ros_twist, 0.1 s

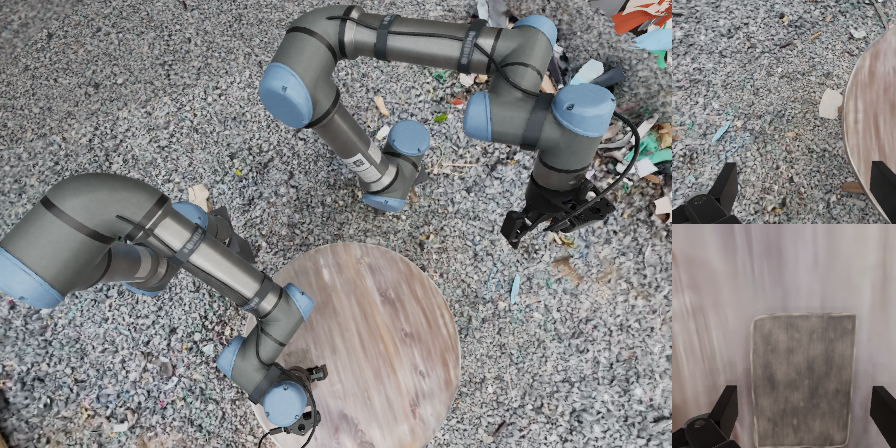R 480 -183 26, 0 0 -100, -12 -99 0, 87. L 374 392 336, 48 1 -88, 0 -100 -1, 88. Camera 358 -32 1057, -21 8 -97, 37 93 0

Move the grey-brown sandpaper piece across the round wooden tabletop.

right_twist: {linear: {x: -0.004, y: -0.002, z: -0.013}, angular: {x: 0.00, y: 0.00, z: 0.00}}
right_gripper: {position: 0.087}
left_twist: {linear: {x: 0.000, y: 0.000, z: 0.000}, angular: {x: 0.00, y: 0.00, z: 0.00}}
left_gripper: {position: 0.088}
